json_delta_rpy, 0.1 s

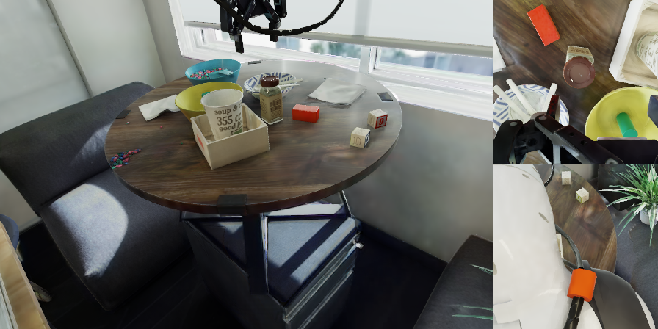R 705 -109 182, 1 1 -100, -99 15 0, 89. Camera 234 -586 366, 51 62 -59, 71 -70 -11

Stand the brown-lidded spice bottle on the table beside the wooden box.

{"arm": {"position": {"x": -0.4, "y": -0.2, "z": 0.3}}}
